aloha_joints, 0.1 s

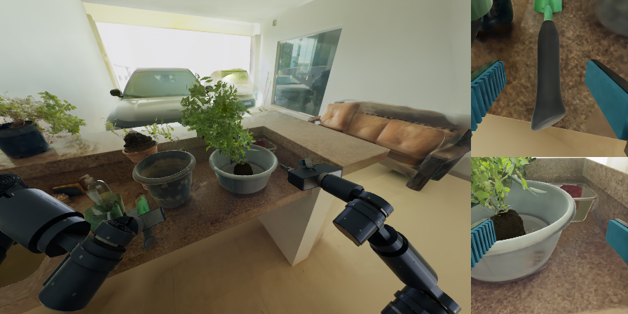R joints 138 -83 48 106 0 -71 -145, 669 -242 237, 93 28 -26, 29 -96 1, 80. L joints -10 73 13 -129 -66 112 -143, 482 335 112, 57 39 -73, 57 -82 0, 56. Torso joints 527. Base. Camera 144 0 589, 86 -1 -51, -1 -100 0
[-0.179, 1.271, 0.233, -2.245, -1.154, 1.946, -2.501, 0.60, 2.411, -1.440, 0.833, 1.855, 0.002, -1.238, -2.527, 0.87, 0.527, 0.000, 0.000, 0.000]

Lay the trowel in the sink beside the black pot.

[-0.150, 1.234, 0.281, -2.239, -1.077, 1.910, -2.472, 0.60, 2.411, -1.440, 0.833, 1.855, 0.002, -1.238, -2.527, 0.87, 0.527, 0.000, 0.000, 0.000]
